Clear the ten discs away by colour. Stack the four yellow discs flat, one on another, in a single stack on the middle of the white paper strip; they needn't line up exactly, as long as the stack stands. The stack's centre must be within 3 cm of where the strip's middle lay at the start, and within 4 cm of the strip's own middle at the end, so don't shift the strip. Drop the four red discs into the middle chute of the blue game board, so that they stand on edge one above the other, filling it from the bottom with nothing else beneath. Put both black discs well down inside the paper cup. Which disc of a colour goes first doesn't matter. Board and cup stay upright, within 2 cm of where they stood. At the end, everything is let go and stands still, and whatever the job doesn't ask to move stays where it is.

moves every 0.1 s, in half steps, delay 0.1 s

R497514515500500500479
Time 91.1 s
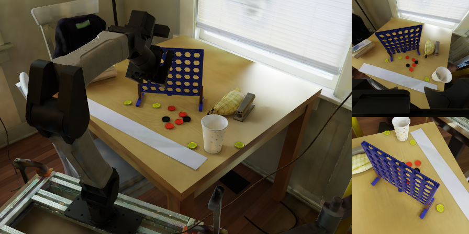C536 R485621460525567570593502464075

R495528530503498499479
R493550548503498499491
R488576562500498500509
R489580553
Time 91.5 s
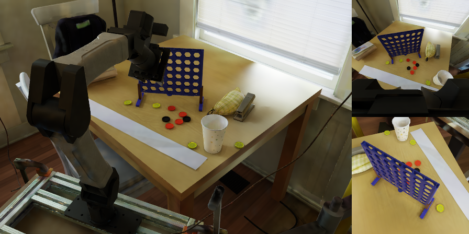C536 R485622464525564573594502466054

R491580554497502501500
R492572557503504499500
R492572564
R488582566503502499500
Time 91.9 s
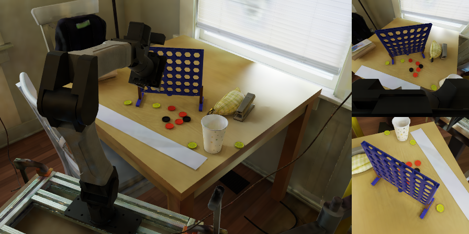C536 R482633474524564573595502468052

R490584567503502499500
R489582564
R491578566504502498500
R491578566506502499500
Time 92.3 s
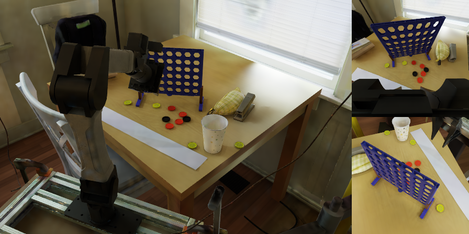C536 R480643483524563574595501469052

R492578564506500499500
R495578563
R493578565503500499500
R495572566504500498500
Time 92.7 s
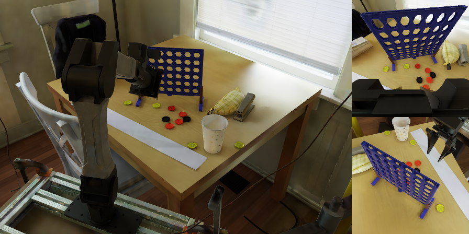C536 R479654493523562575595501470052

R499560575507500497500
R501552579509500497500
R505548577511500498500
R503538554508500498500
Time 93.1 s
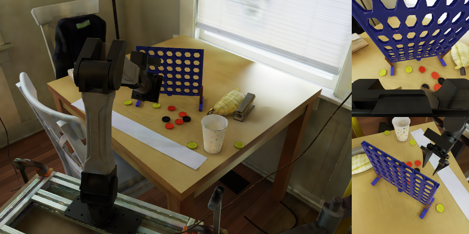C536 R479664503523561576596501471052

R503536543
R504532538
R505532539
R504536531
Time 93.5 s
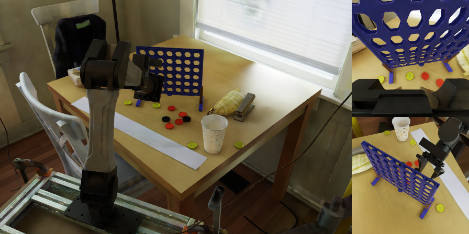C536 R480667511523558578596501471052

R503538521
R502538516
R503536514
R503536514
